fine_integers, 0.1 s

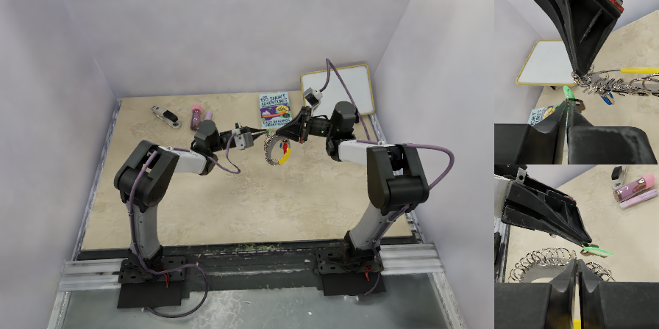R 380 -112 208, 27 96 -2, 89 -26 -37, 2. L 391 -60 193, 18 -98 8, -79 -19 -58, 2. Camera -149 13 879, 52 -2 -86, -4 -100 -1
38001,-11177,20765,-15353,-7594,-11300,195,39056,-5963,19263,9829,-15414,18299,181

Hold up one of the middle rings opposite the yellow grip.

38001,-11177,20766,-15371,-7585,-11321,0,38647,-6447,18659,9932,-15382,18286,0
